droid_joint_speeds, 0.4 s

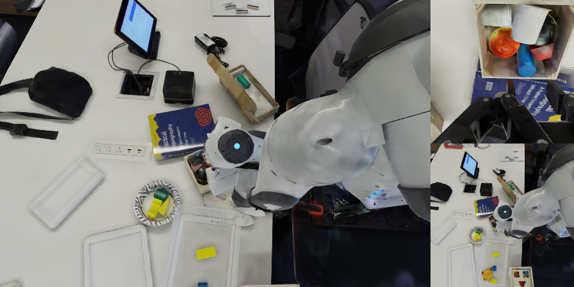R joints 47 42 -33 -147 30 188 49, 456 -60 140, 21 -37 -90, 85 52 -1, 42. Camera 416 327 933, 2 -48 -88, -100 -7 2

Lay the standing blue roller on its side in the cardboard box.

[-0.04, 0.03, 0.04, 0.02, 0.00, 0.02, 0.00, 0.52]
